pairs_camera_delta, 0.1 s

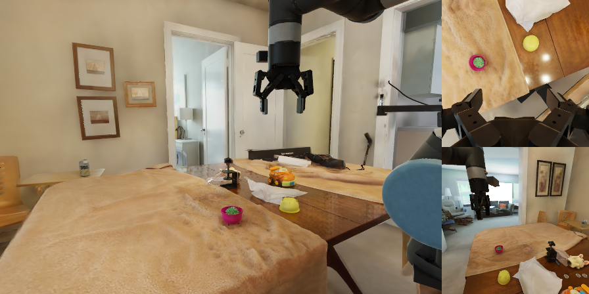R 155 -89 561, 2 98 18, 99 -5 13, 85. Camera 274, -2 -99 -11

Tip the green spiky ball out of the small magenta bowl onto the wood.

position x=-43 y=+49 z=-12 rotation rx=+14.1 ry=+3.7 rz=+0.4
